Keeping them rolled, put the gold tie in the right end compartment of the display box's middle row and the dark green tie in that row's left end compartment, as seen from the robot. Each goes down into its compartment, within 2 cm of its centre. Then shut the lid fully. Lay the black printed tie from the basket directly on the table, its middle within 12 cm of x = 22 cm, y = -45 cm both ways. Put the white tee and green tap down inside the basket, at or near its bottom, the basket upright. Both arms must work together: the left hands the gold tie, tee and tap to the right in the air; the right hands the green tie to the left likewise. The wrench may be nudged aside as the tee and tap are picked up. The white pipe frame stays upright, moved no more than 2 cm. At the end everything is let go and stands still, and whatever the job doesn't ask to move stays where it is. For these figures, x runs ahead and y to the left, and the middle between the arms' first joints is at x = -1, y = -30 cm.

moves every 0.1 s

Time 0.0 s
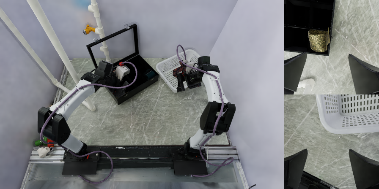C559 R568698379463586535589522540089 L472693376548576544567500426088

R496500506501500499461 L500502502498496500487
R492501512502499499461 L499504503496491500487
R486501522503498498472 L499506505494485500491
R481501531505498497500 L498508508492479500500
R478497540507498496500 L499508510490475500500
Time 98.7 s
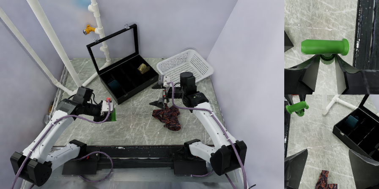C559 R514670349404525514511487598088 L466692330579561506506501400032

R474497465511478509500 L555471511501507473490
R476498468510479509500 L552470510501507474490
R483501477508484507500 L541472508501506479490
R487503484506488505500 L537472507502506480490
R490505489505491504500 L533474505502506482490
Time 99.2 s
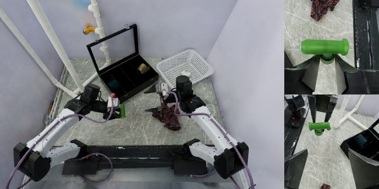C559 R507667339401515496492477597088 L480688333589545502502500400032

R491507490504492503500 L531477503502506484490
R493509492503493502500 L528478502501506485490
R495510494502495502500 L523479501502505487490
R496511497501497501500 L520481500502505488490
R497512499 L518482500502505489490
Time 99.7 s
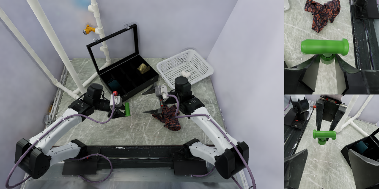C559 R505666336401513491488473595088 L486686334593536500500500400032

R498511500 L518482499501505490490
R498512500 L518483499501505490490
R498512500 L518483499501505490490
R499511500 L515485498502505491490
R499507501 L511486498502504493490
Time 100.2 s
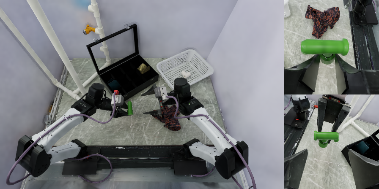C559 R504667336401512490487473595088 L489685335595531499499500400032

R499504502 L509486497502504494490
R499503502 L508487496501504494490
R499503502 L508488496501504495490
R500502501 L507488496502504495490
L506490497502504496490
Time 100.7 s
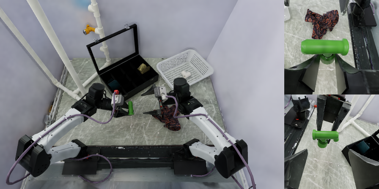C559 R504668336401513490486473595088 L491683334596528497497500400032

L504492499501503497490
L502494500
L501496501
L501496501
L500496502
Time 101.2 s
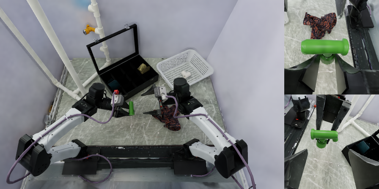C559 R504668336401513490486473595088 L492682333596526495494500400032

L500497502
L500497502
L500497502
L500497502
L500498502
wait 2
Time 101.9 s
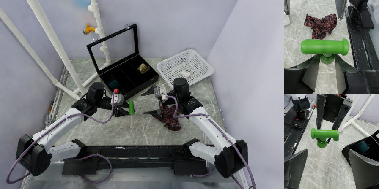C559 R504668336401513490486473595088 L492681334597526495494501400032

hold
R497500499501502496500
R494500498502504493500
R488499497503508488500
R485493500505511484500
R484491502506514482500
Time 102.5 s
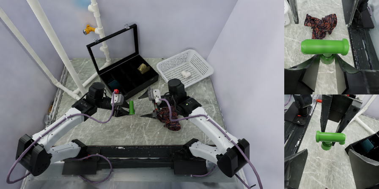C559 R500669332403523491485474595088 L492681334597526495494501400032

R485494505506516480500
R486503508504515482500
R487507510504514485500
R492505513503512490500
R492500513504510495500
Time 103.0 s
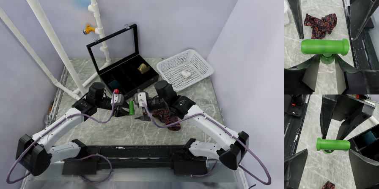C559 R494673331409542499487474596088 L492681334596526495494501400032

R492493512504508499500
R489489510504506502500
R488488509503505503500
R489486509503504504500
R487485508503503505500
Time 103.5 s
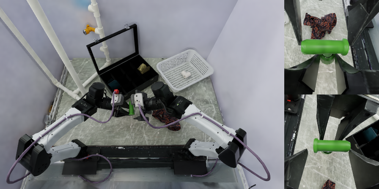C559 R492675332411545502489474596088 L492681334596526495494500400032

R487485508503503505500
R485485507504503505500
R487485507503503505500
R490484506503503505500
R493484506503503505500
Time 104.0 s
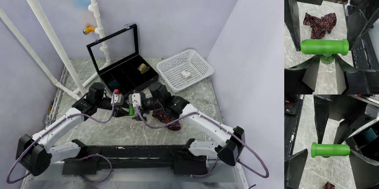C559 R490676332411545503490474596088 L492682334596526495494500400032

R494483506503503505500
R494483506503502505500
R494483506503502504500
R494484506503502504500
R495486505503502503500
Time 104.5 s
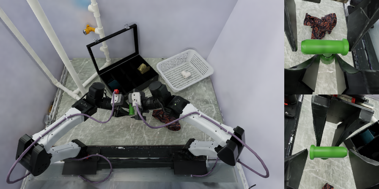C559 R489673333410543504491472596088 L492681334596526495494500400032

R497491504502502502460
R499497502501501501460
R500500501500500500460
R500500502501500500460
R500500502500500500460
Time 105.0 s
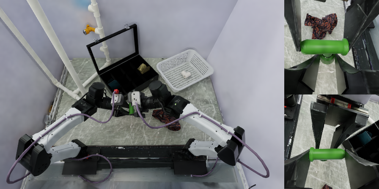C559 R488672333409542505492471596070 L492681334596526495495501400032

R500500502500500500460
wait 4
L500500499500500500514
L500500499500500500510
L500500499500500500510
R501498499
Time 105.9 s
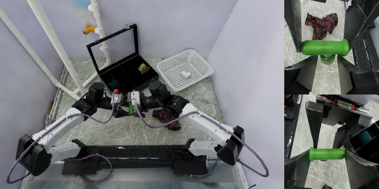C559 R488673334410542505492472596070 L492681334596526496495501400042

R501498499
R501498499
L493499499
R501498499 L486497500
R508496499 L478494503501498500488
R515493499 L472492504502496501488
R524492503500503501490 L475491508506493501491
R532492504498504500490 L480492509509490501500
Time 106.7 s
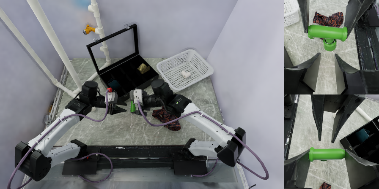C559 R492671336409541509496471596070 L485678337597525503501508400030

R535496508496506500490 L485494514511487501500
R535505513493508499490 L487497521513483502500
R533513517491510499490 L488501528514479503500
R532518518489511499490 L488506532514476503500
R532521518488511499490 L488506533514475503500
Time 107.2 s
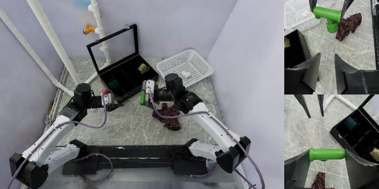C559 R504668347411539523512473595070 L481672343594522525518528406030

R531524517486512499490 L488504533515475503500
R531525517485512499490 L487501537514475505500
R530526517484512500490 L485500541514474507500
R530528518483513500490 L483501546512475511500
R529531519483513500490 L482499549512475514500
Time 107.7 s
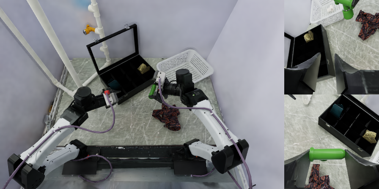C559 R517670359416539537532480593070 L478670353584520550538544419030

R529531519483513500490 L481496552511476517500
R528529520483513501490 L480492552511476518500
R528527520484513501490 L478493550510476520500
R527524520485512501490 L476494548510476521500
R527518521486511500490 L476495547509476521500
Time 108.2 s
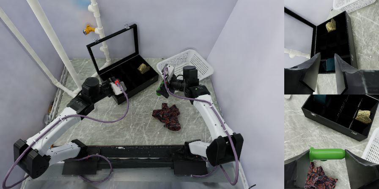C559 R530677370424545547549492587070 L475667371565527571545561435030

R528511522488511499490 L476497547509476521500
R529506523489510498490 L475497546508476521500
R529506521490510497490 L475496545508476521500
R530508520489510496490 L474493545509475521500
R530510519489509495490 L474491544509475522500
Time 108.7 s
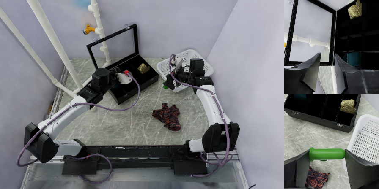C559 R541677383432550554561497579070 L470666388539532586542577452030

R532511520489509494490 L474491543510475522500
R533512520489510493490 L474488543510476521500
R534512520489510493490 L473486543511476520500
R534512519489510493490 L474483543512476520500
R534512519489510493490 L474481543512476520500
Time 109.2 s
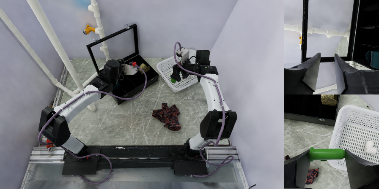C559 R553677395443557559571498571070 L465665404511530595530590468030

R533513519489510492490 L474481541512476519500
R531516519487510491490 L473481540512475519500
R530519519485510491490 L471481539512475519500
R528525519481510490490 L469481539512475519500
R528530518479510489490 L469481538512475519500
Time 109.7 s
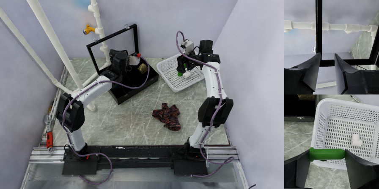C559 R564678409456567560579496562070 L462661420485518597514598485030

R525536515478510488490 L471482532511477517500
R522540510477509489490 L474483526509479514500
R517545502480508491490 L478486513507484509500
R512547499483506493490 L482487505505489505500
R506550494486504495490 L485490499503492503500
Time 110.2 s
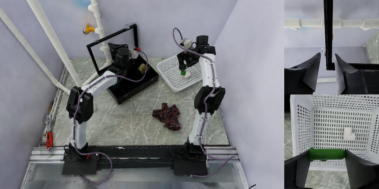C559 R572689418469579553583496555070 L458658429469507595502600494030

R503548495490503497490 L487493499502494501500
R501542495492502499490 L488495499502494501500
R500540497493502499490 L488496499502495500500
R499533500495501500490 L489497500502495500500
R499532500496501500490 L493498500501497500500
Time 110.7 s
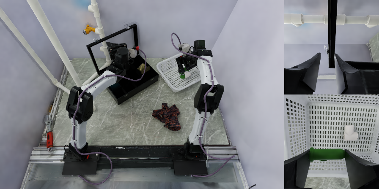C559 R573699419471581550584497554070 L455657428464504593501600496030

R498533497494501500490 L497500500
R498530495494501500490
R498526494494501500490 L502503501
R498525493494501500490 L502503501
R498525492494501500490 L502503501
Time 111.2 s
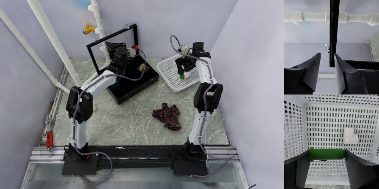C559 R573704421471581551584496554070 L454656428463504593501600496030

R498527492493501500490 L502503501
R498528492493501500490 L502502501
R497526492493501500490 L502502500
R497523490493501500490 L502501500
R497520489493501500490
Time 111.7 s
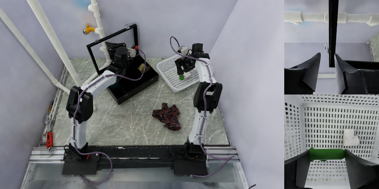C559 R573707422471581551584496554070 L454656428463504593501600496030

R497519488493501500490
R497518488493501500490
R497518488493501500490
R497515489493501500490
R497510492495501500490
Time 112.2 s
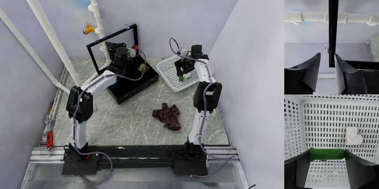C559 R573710421471582549584498554070 L454656428463504593501600496030

R498506494496500500490
R499504494
R500502496
R501501498
hold
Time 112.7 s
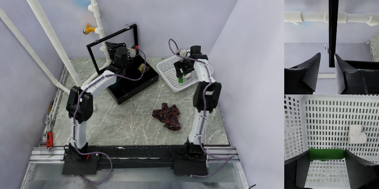C559 R572712419471584546584500554070 L454656428463504593501600496030

hold
R501497502
R501497502
R501496502
R501496502
R500496502
R501497502
R500497502
R500497502
R500497502
R500497502
R500497502
R500497502
R500501503 L497500505
R500505504 L495501510
R499511505 L493501518
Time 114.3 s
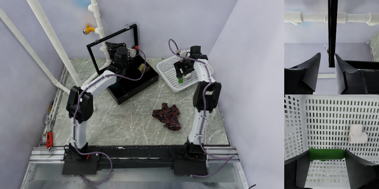C559 R572712419471584546584500554070 L454657429463504593501600496030

R499517507 L490501524
R500524506 L487501529
R500530505 L487502529
R500531502 L490501527
R499530501 L493501523
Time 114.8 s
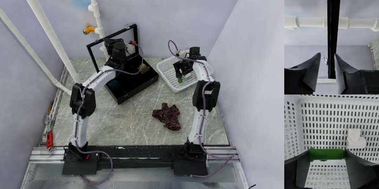C559 R572716422471583548584498554070 L450657438462504592501600496030

R499523499 L496501516
R499518498 L498501510
R499514497499500500518 L499500506
R499514496498500500518 L500499505
R499514495498500500517 L499499504
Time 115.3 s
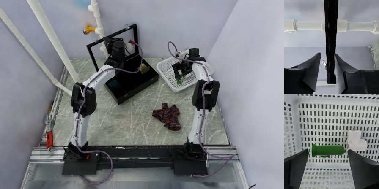C559 R572718423471583548584498554086 L449658440463505593501600495030

R499512495 L499498504
R499511495 L499499504
R499507496 L498499503
R500503499
L500500500500500500470
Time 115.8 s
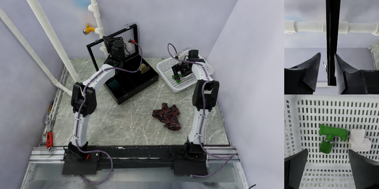C559 R572721422471584547584499554087 L449657441463504593501600496025

L500500500500500500470
L501500499500500500480
L501498499500500501495
L500498499500500500495
L500498499500500500495
L500498499
L501498499
R500493498 L501498499
R500485496 L500498499
R500474493 L505498493502500501495
R500462490 L509498488504500502495
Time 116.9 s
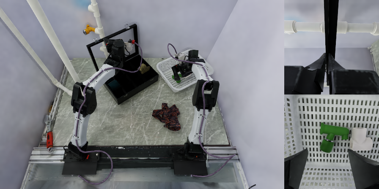C559 R572721420471585545584500554087 L449658441463505593502600496006

R500449490 L515498479507500503495
R501438490 L519499471510499504495
R501431489504500500500 L523500466511499505495
R501429486504500500500 L524501464512499504495
R501431484503500500500 L524503464511499504495
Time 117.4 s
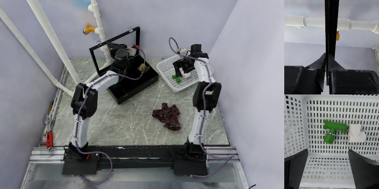C559 R572707419471584545584500554087 L455658433463492593495600506005

R502435480 L524505464511499503495
R504441476 L524507463511500501495
R505445472 L526509461511500500495
R508449465 L526512460510500499495
R511451462 L526514461509500499495
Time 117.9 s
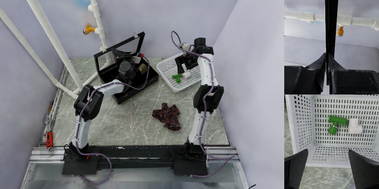C559 R572693413471585544584500554087 L463660422464481591488598516006

R514453460 L525516462506502497534
R515457459 L524517463503504495534
R511467461 L523521464497507493530
R508475466 L516523466492507493500
R504484476 L510519468490507491500
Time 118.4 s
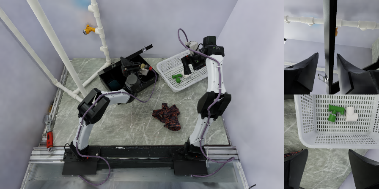C559 R577681403473584547585498553087 L476670410472484595489599513040

R501489483 L506516471490507490500
R499491487 L506520473490506490500
R498491489 L508526473490506491500
R499490490 L508532475489506493500
R499490490 L508536475489506494500
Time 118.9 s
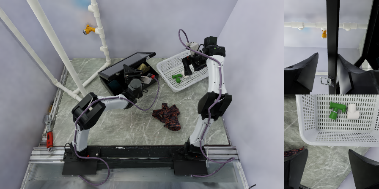C559 R578681401472585546585499553087 L481678402481499598495600500040

R499490491 L507535477490505494500
R499491493 L506532478492505493500
R499494497 L505531480493505493500
L504532481493505493500
R500503502 L504533483494505493500
